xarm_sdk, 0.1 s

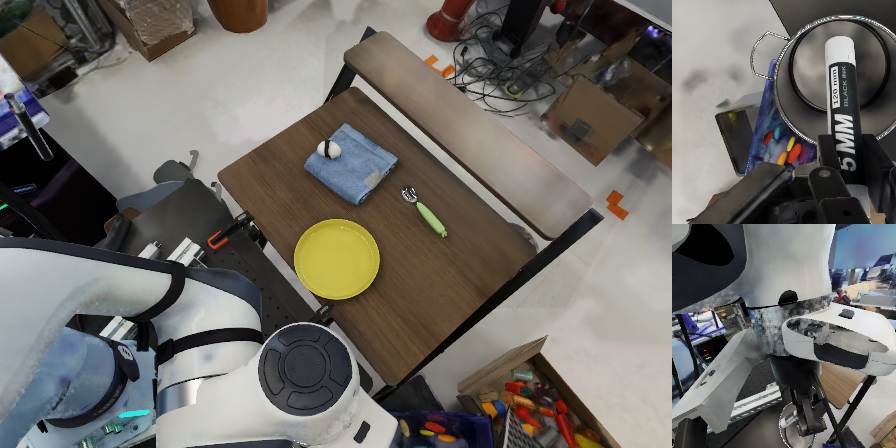R 225 -269 150, -7 -10 -99, 46 88 -12, 17. Camera 245 -275 821, 27 33 -91, 77 -64 0
arm.set_servo_cartesian([224.5, -268.6, 150.1, -173.0, -1.1, 152.1])
arm.set_gripper_position(162)

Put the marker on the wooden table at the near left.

arm.set_servo_cartesian([224.3, -268.9, 150.1, -172.9, -1.2, 152.1])
arm.set_gripper_position(2)
